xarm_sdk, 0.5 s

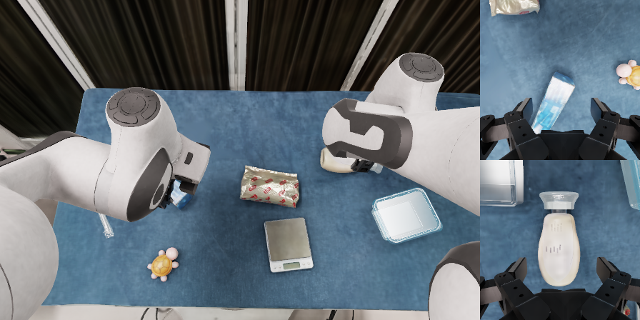R 530 -313 94, 1 1 -100, -99 10 -1, 85. L 435 117 146, 1 2 -100, -95 31 -1, 72. Camera 193 -24 856, 38 -1 -92, -2 -100 0
right.set_servo_cartesian([530.5, -313.3, 94.0, -179.6, 0.4, -95.8])
right.set_gripper_position(850)
left.set_servo_cartesian([435.3, 116.6, 146.2, -179.6, 1.1, -107.9])
left.set_gripper_position(721)

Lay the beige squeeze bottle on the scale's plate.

right.set_servo_cartesian([534.3, -312.5, 87.5, -180.2, 0.0, -96.0])
left.set_servo_cartesian([495.1, 184.4, 96.9, -180.1, 0.0, -131.8])
left.set_gripper_position(718)
